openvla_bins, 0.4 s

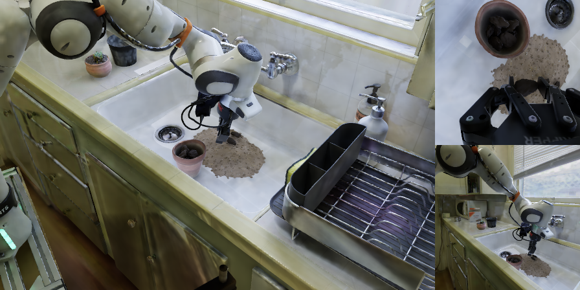R 8 -33 1268, -21 59 78, 8 -79 61, 42. Camera 918, 0 -78 -63

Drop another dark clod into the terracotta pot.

94 140 124 127 127 128 8
